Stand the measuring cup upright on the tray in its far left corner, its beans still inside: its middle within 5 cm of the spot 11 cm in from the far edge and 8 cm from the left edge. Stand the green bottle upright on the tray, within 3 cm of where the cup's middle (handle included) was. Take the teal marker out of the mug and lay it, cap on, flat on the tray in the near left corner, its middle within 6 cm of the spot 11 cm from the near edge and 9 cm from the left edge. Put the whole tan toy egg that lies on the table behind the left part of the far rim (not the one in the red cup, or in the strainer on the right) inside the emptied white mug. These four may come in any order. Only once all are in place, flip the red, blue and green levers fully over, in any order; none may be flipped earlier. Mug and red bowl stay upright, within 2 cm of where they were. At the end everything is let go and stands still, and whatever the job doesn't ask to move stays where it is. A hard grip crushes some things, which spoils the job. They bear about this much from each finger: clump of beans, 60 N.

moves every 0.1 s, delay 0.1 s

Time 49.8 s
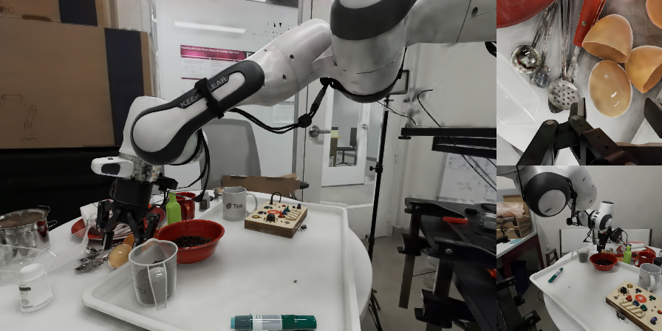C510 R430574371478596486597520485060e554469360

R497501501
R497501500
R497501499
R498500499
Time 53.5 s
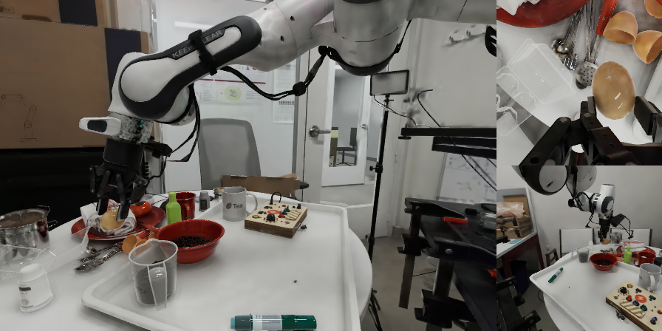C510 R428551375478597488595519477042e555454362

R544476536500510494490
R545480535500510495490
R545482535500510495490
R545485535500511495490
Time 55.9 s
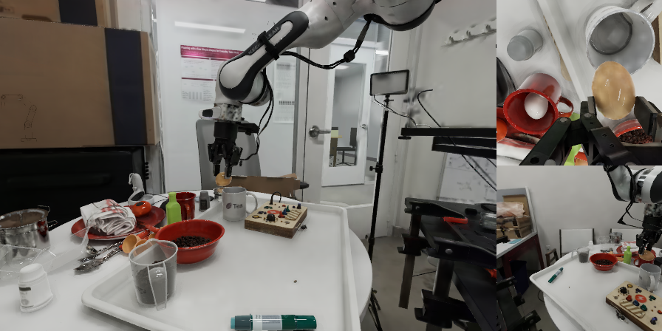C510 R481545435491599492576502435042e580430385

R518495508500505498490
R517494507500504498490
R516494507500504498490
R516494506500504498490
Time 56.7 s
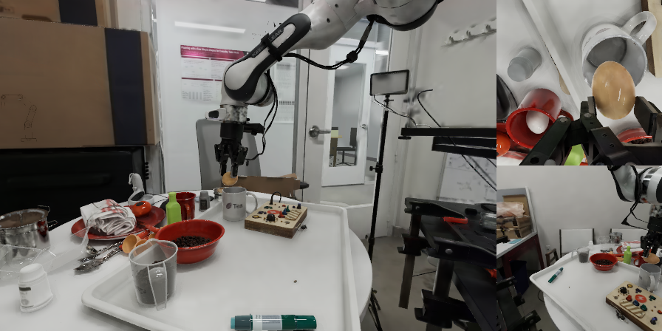C510 R486545440492599492574500433042e582430386

R508494500
R508493500
R508493500
R507494500
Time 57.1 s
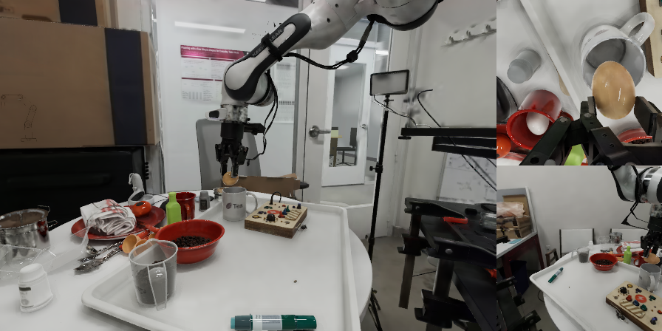C510 R486545440492599492573500432042e582429386

R506496499
R504498499
R503500499
hold
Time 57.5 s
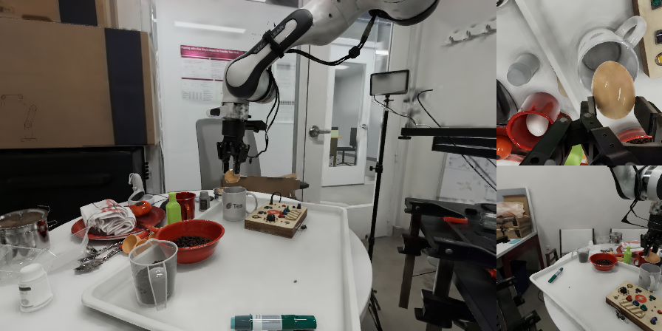C510 R488543439493599492572500431042e582427385

hold
R498502501
R498501502
R498501502
R498501502
R498501502
R498501502
R498501502
R498501502
R498501502
R498501502
R498501502
R498501502
R498501502
R498501501
R498501501
R499502500
R499502500
R502510503
R505518506
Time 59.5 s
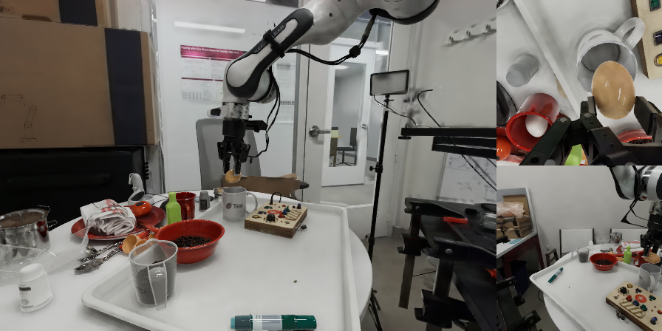C510 R488544440493600493572500431042e582428386

R506526507
R505531506
R502529504
R499524502
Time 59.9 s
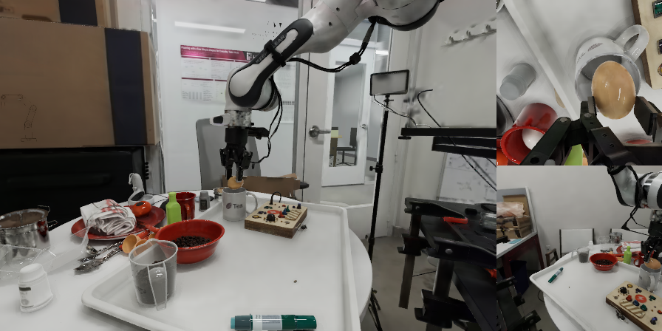C510 R490552441493600493571500430042e582431387

R498519501
R498516502
R498515502
R498516502
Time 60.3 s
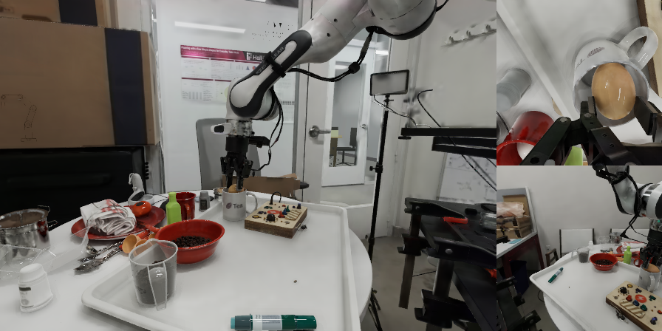C510 R490557441493599492571499430042e581435388

R498515502
R499514502
R499513502
R499512502
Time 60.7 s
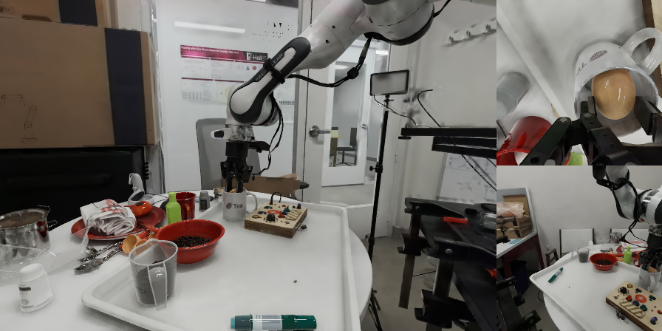C510 R490561441492599492571500430042e581438389

R499512502
R499512501
R500510501
R500506501
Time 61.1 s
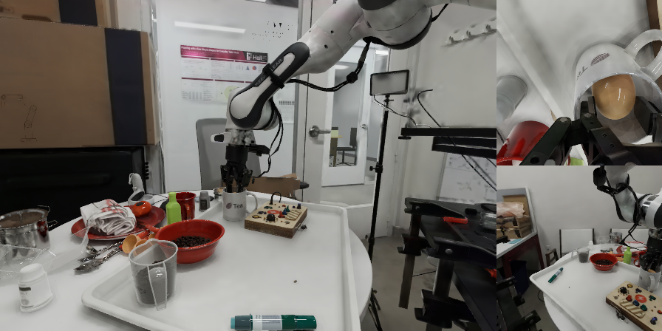C510 R490564441492599492571500430042e580439389

R499503501
hold
hold
hold
hold
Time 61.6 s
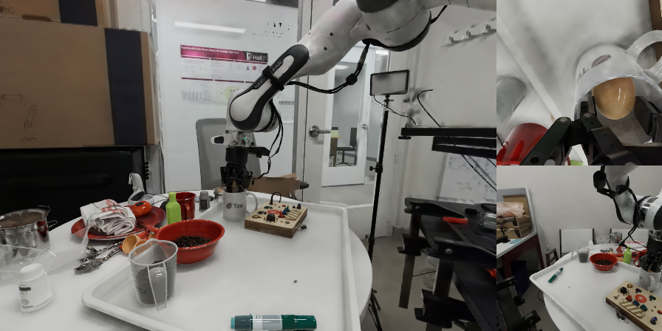C510 R490565441493599492572500430042e580440389

R500500500500499500514
hold
hold
hold
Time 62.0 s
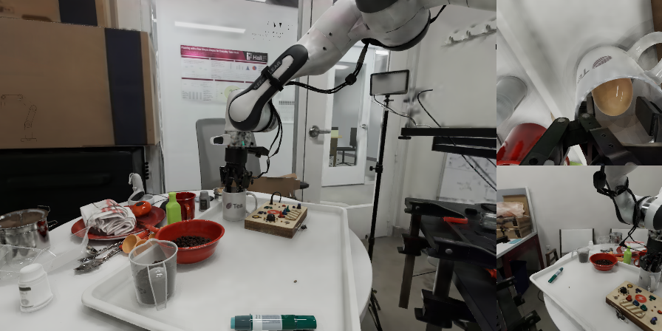C510 R489565442493600493572500431045e579440389

R500500499499500500496
hold
hold
hold
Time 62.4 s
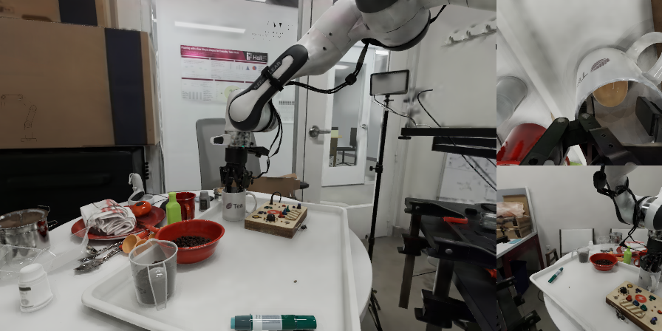C510 R489565442493600493573500431042e579440389

hold
hold
hold
hold
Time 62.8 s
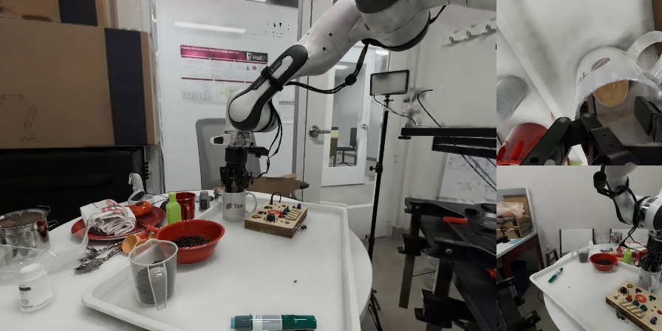C510 R489565442493599493572500431042e579441389

hold
hold
hold
hold
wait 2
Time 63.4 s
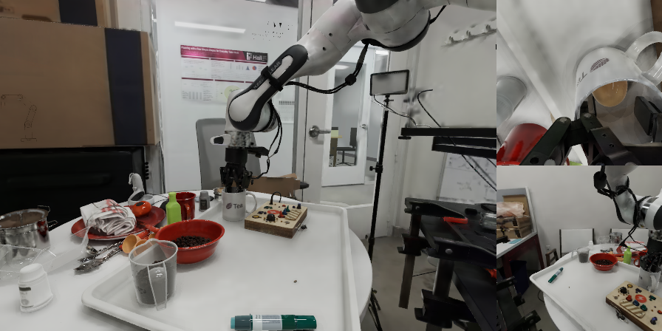C510 R490565441493599492572500431042e579441389

hold
R500500499500500501508
R500500499500500501508
R500500499500500501507
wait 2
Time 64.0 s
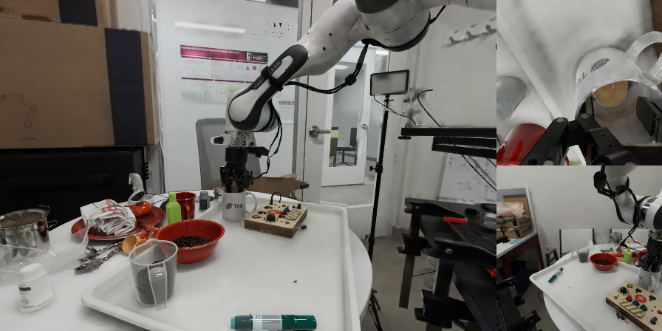C510 R490565441493599492573500431046e579441389

hold
hold
hold
hold
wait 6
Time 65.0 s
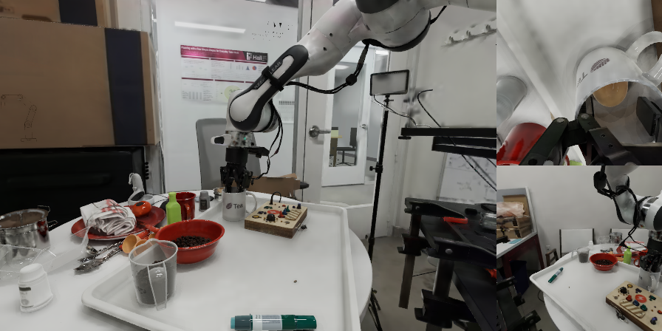C510 R490565441492599492572500431046e580441389

hold
R500500499500500499492
R500500499500500499492
R500500499500500499492
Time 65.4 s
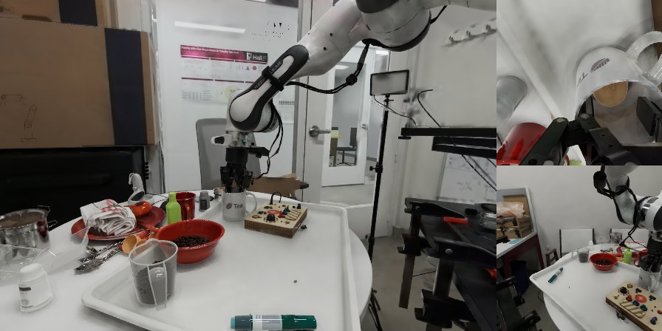C510 R490565441492599492573500431039e580440389

hold
R500498502
R500498502
R500500500
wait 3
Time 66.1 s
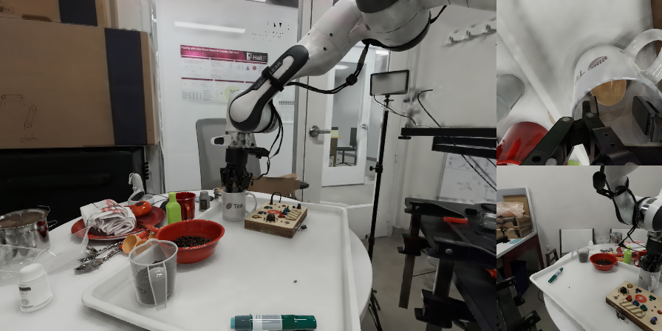C510 R489565440492599492573500431038e580440389

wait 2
R500488502500501500500
R499476502500503500500
R498463502500504500500
R499455500500505500500
R492459490498510500500
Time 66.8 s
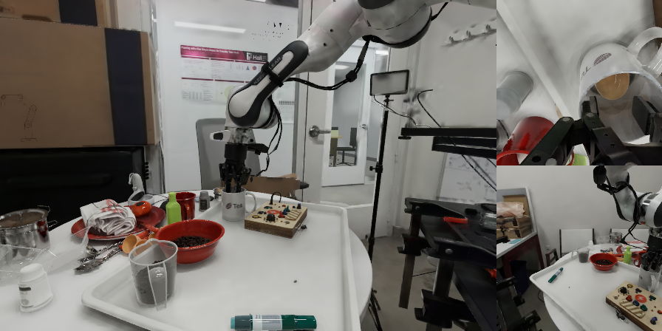C510 R488560442491599493571502430038e580438388

R484466480497515500500
R477476472497519501500
R473484468497521501500
R471488469497522501500
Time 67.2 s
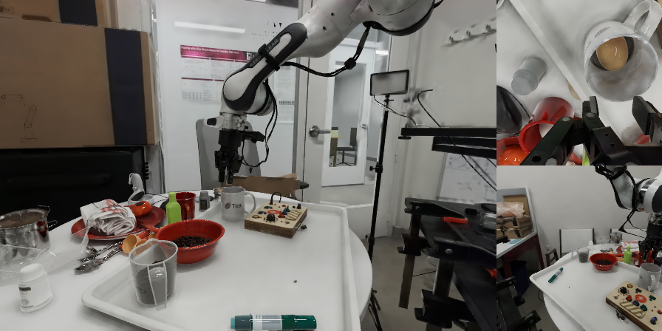C510 R480550437487599493558502419038e578433385

R471490473498523502500
R471491477499523503500
R470491479499523503500
R470491479499523503500
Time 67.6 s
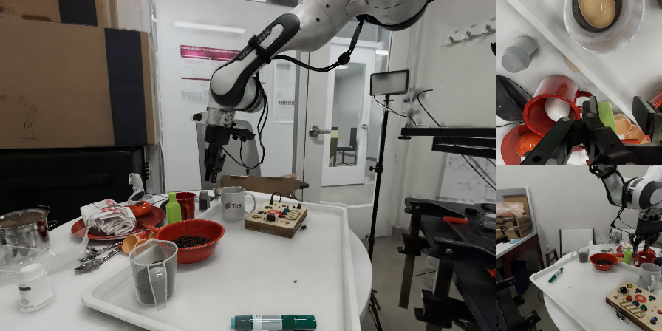C510 R469547429483598494539501408038e574431380

R469491479499523503500
R470492481499522503500
R473493484499520502500
R477494488500517502500
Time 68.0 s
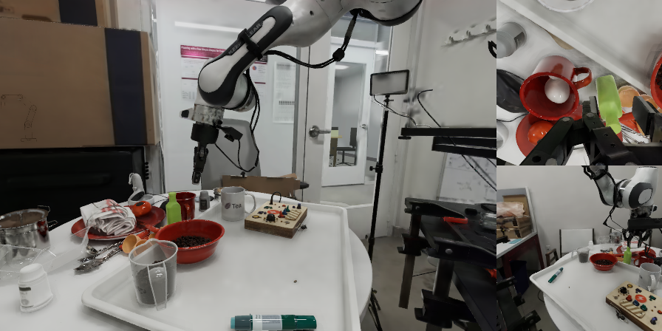C510 R460545421479598496518500402038e570431376

R485496495500512501500
R488497497500510501500
R489497498500509501500
R489498498500508501500
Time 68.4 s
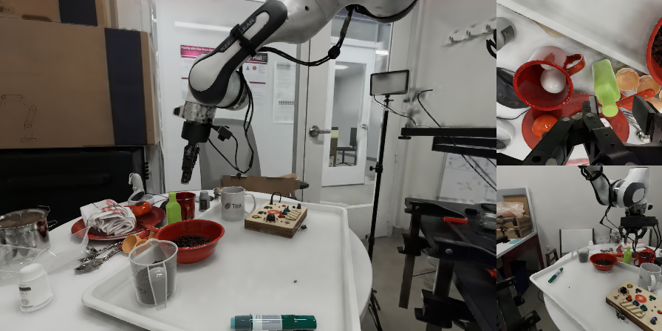C510 R455544418478597498508500400038e567431373

R489499498500507501500
R490500497500507501500
R490500498500507501500
R490501498500507501500
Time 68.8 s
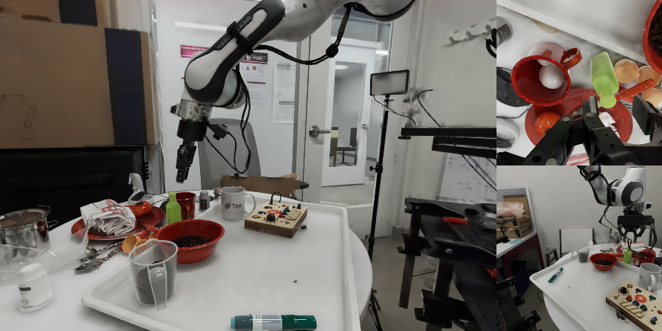C510 R453543417477597500502500400038e566431371

R491501499500506501500
R493502500500504501500
R495503502
R497503503
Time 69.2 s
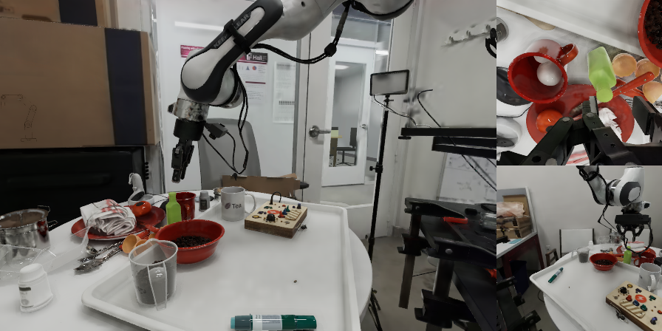C510 R451542415477597500498500400038e565431370

R497504504
R497504503
R497504502
R497504501
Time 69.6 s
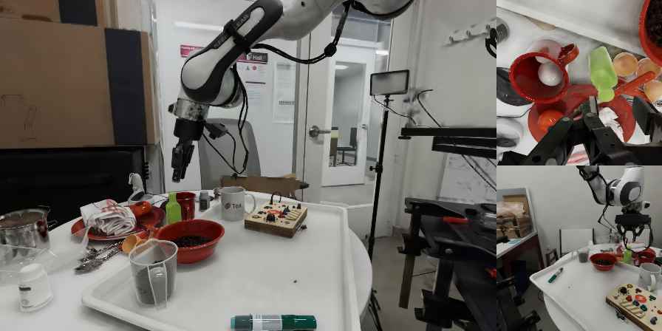C510 R451542416476597501497500400038e565432370

R497503501
R498502501
hold
hold
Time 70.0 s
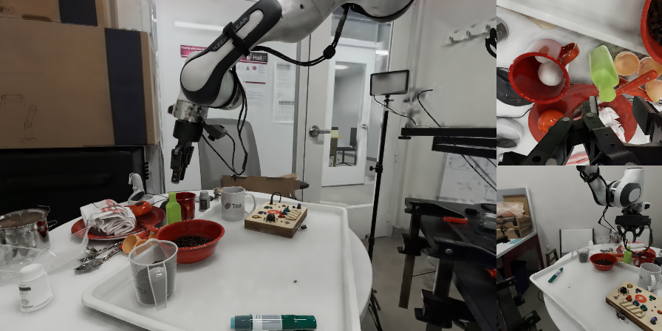C510 R451543416476597501497500400038e564433370

hold
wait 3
R498510499
R496518499
R494522499
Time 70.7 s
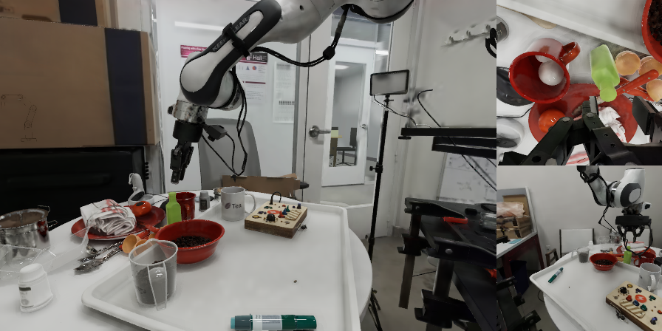C510 R450545416476597501497500400038e564434370

R493523500
R493520501
R493516502
R494513502
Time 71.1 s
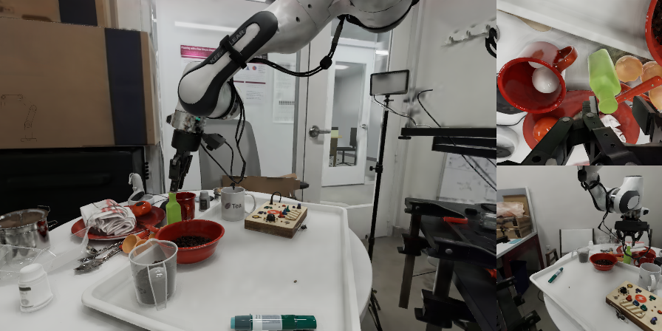C510 R449551415477597500497500400038e562439370

R494510502
R495510502
R495510502
R496509503
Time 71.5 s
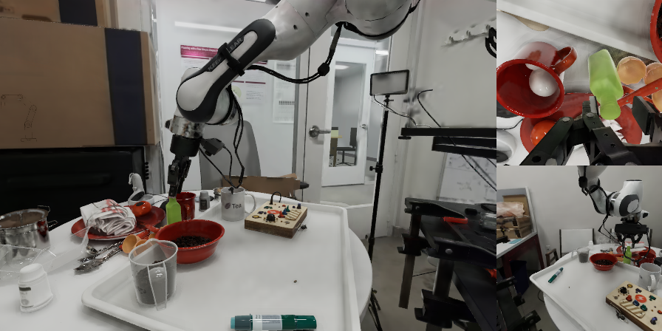C510 R448554415476597500497500400038e561441370

R496506503
R497503503
R498501502
R499500502
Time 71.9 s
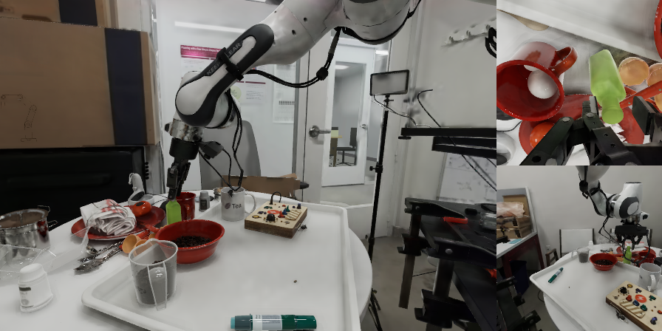C510 R448556416476597500497500400038e561444370

hold
hold
hold
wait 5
R500500500500499500462
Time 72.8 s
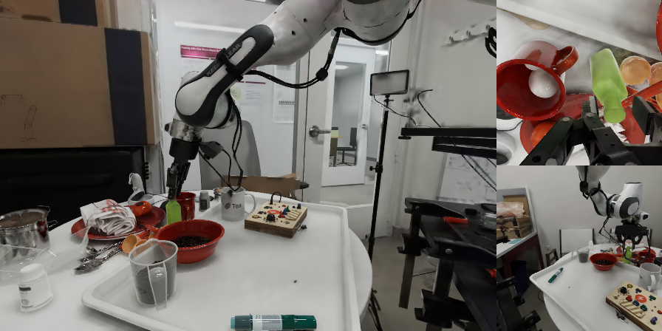C510 R447556416476597501497500400038e561444370

R500500500500499500462
R500500500500499500464
R500500500500499500473
R500501500500499500480
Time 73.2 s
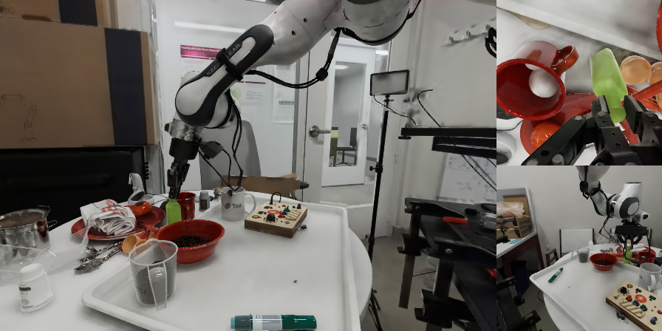C510 R447556416476597501497500400019e561444370

R500501500500499500481
R500501500500499500481
hold
hold
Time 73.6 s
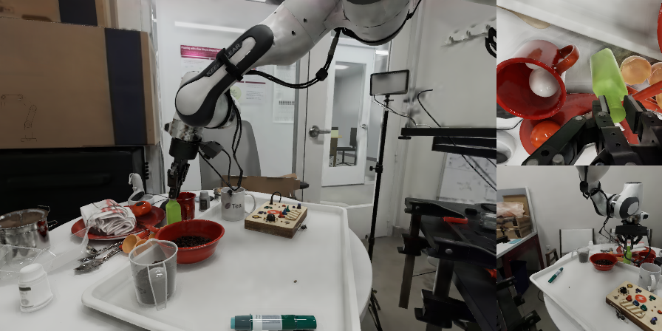C510 R447556416476597501497500400019e561444370

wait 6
R500488499
R500475499
R501461500
R503450500
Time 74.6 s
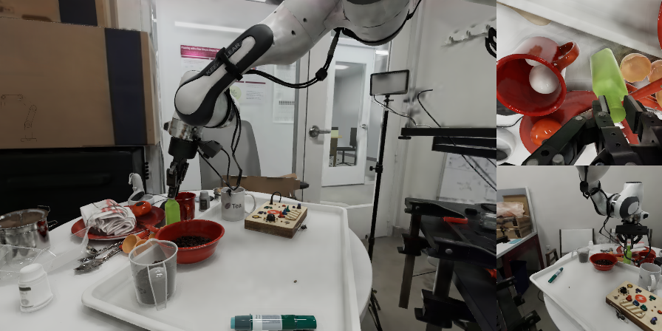C510 R446554416475597501498500400019e561443370

R507442499
R510440497
R520446488498503497490
R528453480498505497490
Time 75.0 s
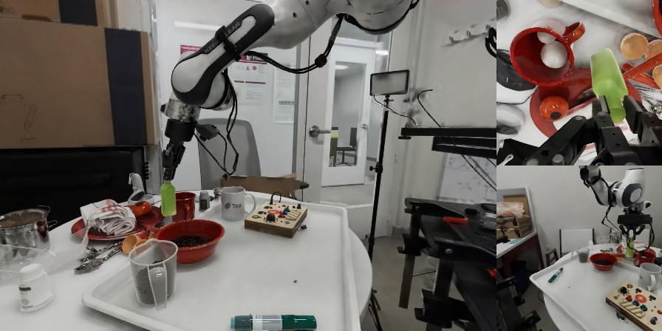C510 R444541418473596502498502400019e562437369

R539465470497507497490
R547473463497508497490
R551480460498509498490
R555485459498509498490
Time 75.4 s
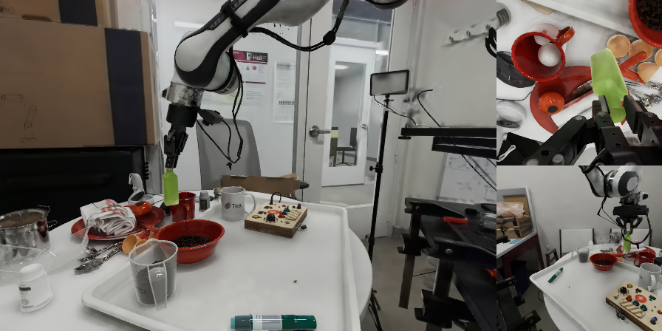C510 R449532411475597502495501400019e566425366

R557487459498509498490
R557488460499510499490
R557489461499510499490
R557490461500511499490
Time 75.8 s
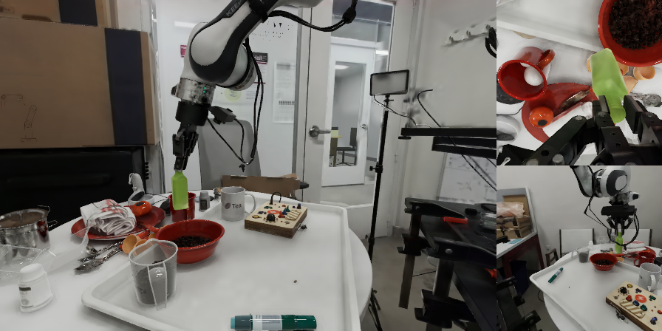C510 R458532402475597502490500400019e570415363

R557491462500511499490
R557491463500511499490
R557492464500511499490
R556492465500511499490
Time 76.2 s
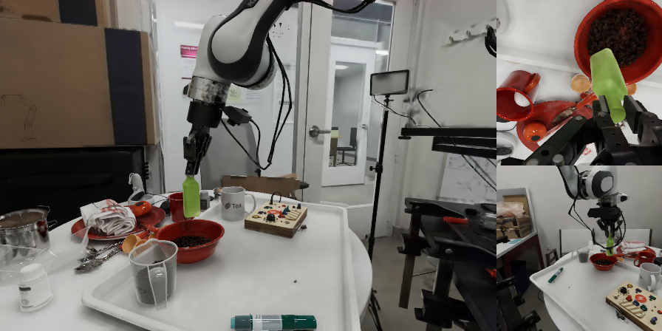C510 R468533392476597504484500401019e575406358

R556493466500511500490
R555493466500511500490
R555494467500511500490
R555495467500511500490
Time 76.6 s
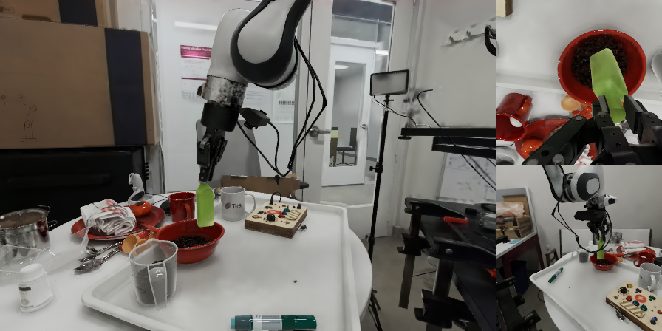C510 R478535382476597505478499402019e578400352

R554497468501511500490
R554498468501511500490
R553500469501510500490
R552502469500510500490
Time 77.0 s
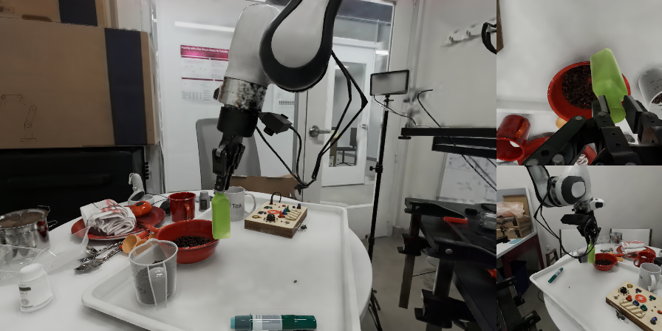C510 R490538371477597507471500404019e581396345

R550505471500510501490
R549508472500510501490
R545512476500510501490
R539514479500510500490
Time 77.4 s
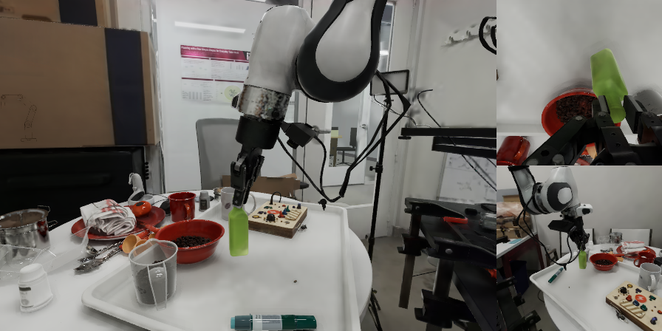C510 R500543362478597508465500406019e580394340

R532512485500509501490
R524513491500508501490
R519514496500507501490
R516513499499507501490
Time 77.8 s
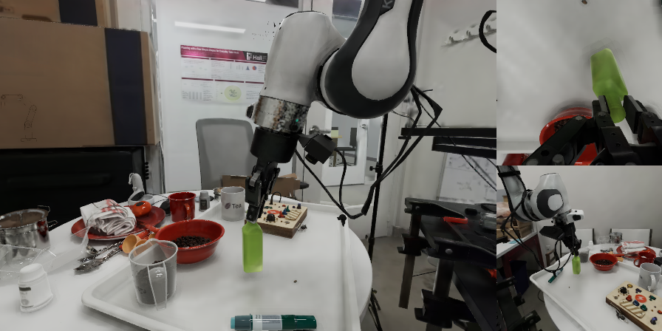C510 R505548358478597510462501408019e578395336

R514512500499507501490
R513510501499507501490
R511506501500506501490
R510505501500506501490
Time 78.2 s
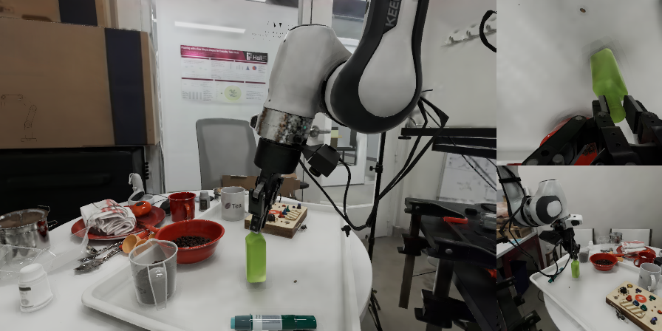C510 R507552357478597510460500408019e575398335

R509504501500505501490
R508505502499505501490
R508504503499505500490
R507501503500505500490
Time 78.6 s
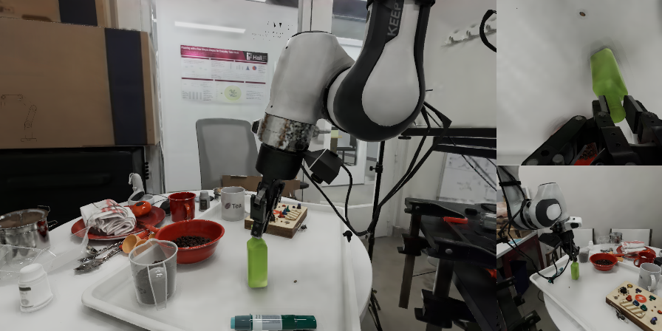C510 R507555357478597510460501408019e573399335

R506499503500505501490
R507500503499506501490
R508500503499506501490
R508500503499506500490
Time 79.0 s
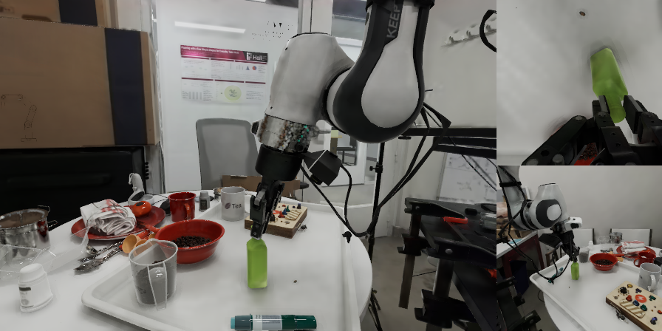C510 R507554357478597510460501408019e573399335

R508500503500504500490
R508500502
R507500501
R506500499
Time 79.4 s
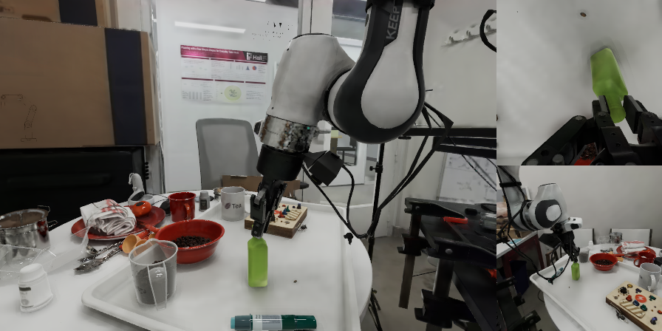C510 R508554358478597511456500410019e573399334

R505500499
R504499498
R504499498
R503499499
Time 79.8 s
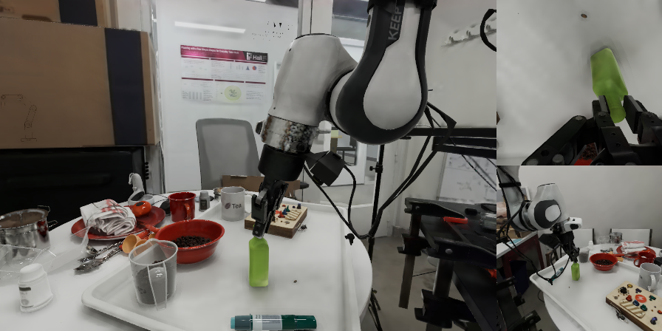C510 R508554358478597511456500410019e573399334

R503499499
R503499499
R502499499
hold
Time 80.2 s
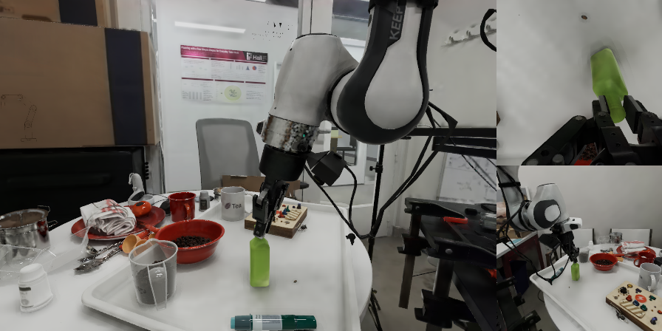C510 R509554358478597511456500410019e573399334

hold
hold
hold
R500499499500500500521
R500499499500500500521
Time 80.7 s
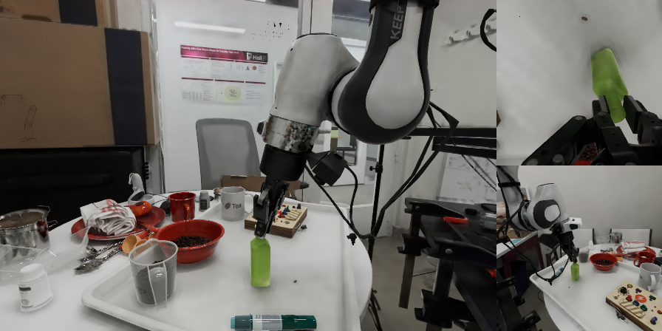C510 R509554358478597511456500410019e573399334

R500499499500500500521
R497498500500500500514
R494497501500500501505
R494496501
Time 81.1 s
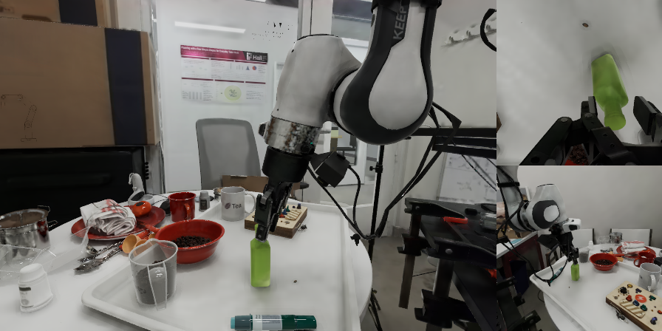C510 R510555357480597511456501410040e573399334

R494497501
R495497501
R496499501
R498500501
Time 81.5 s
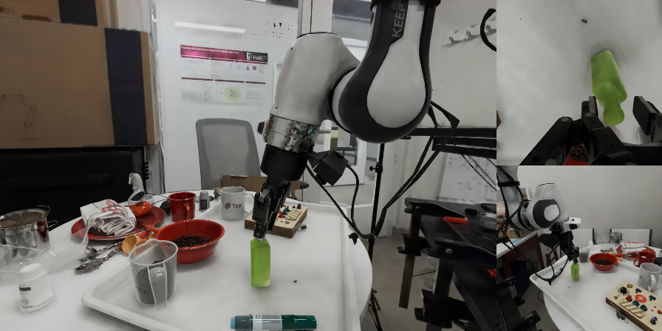C510 R509554357479597511456500410039e574399334

hold
hold
R500488500
R500475501
